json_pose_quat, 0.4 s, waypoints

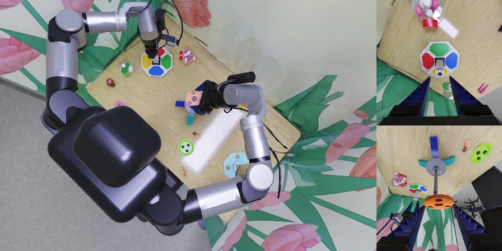R 354 -11 242, -22 46 -86, -90 -44 -1, 73. L 412 306 120, 1 -1 -100, -76 -65 0, 51. Camera 157 -153 1235, 9 8 -99, 68 -73 0
{"right": {"position": [0.354, -0.011, 0.242], "rotation": [0.141, -0.820, 0.509, 0.221], "gripper": 0.073}, "left": {"position": [0.412, 0.306, 0.120], "rotation": [0.001, 0.910, -0.415, 0.004], "gripper": 0.051}}

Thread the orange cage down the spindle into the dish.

{"right": {"position": [0.359, -0.004, 0.237], "rotation": [0.145, -0.811, 0.523, 0.218], "gripper": 0.032}, "left": {"rotation": [0.001, 0.907, -0.421, 0.003], "gripper": 0.053}}
